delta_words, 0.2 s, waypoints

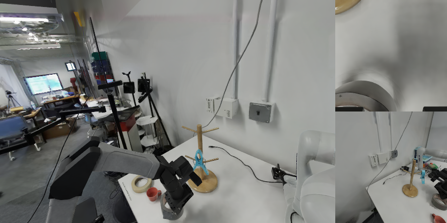R -40 573 379, 25 96 14, 47 1 -88, 13. Camera 641, -4 33 94, 99 13 0

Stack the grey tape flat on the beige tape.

R left 29 up 29 away 20 tipaway 2 cw 1 tipright 3 close 13
